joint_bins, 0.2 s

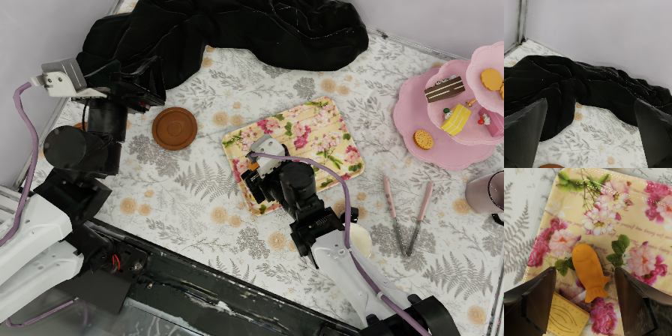R joints 44 108 49 24 -12 -8, 301 40 34, 42 72 -55, 86 -51 0, 59. L joints -14 56 24 38 -27 -21, 351 299 258, 96 26 10, 20 -90 39, 86. Camera 153 2 765, 19 8 -98, 36 -93 0

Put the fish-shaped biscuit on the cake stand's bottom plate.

129 132 128 132 129 128 173 128 128 128 128 128 128 255
